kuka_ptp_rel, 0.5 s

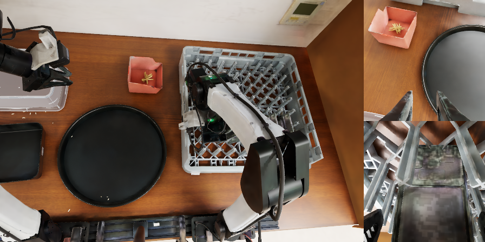R joints 15 105 77 -71 24 -73, 307 -233 109, -2 -42 -91, 100 0 -2, 93. L joints 11 108 105 -80 41 83, 385 205 241, 19 -64 -74, -97 -25 -3, 24. Camera 48 -12 760, 39 -15 -91, -3 -99 15

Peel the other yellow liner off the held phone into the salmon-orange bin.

R: PTP_REL {A1 4.81, A2 1.13, A3 17.78, A4 -16.46, A5 -5.80, A6 4.64}
R: GRIP(93.4)
L: GRIP(25.3)
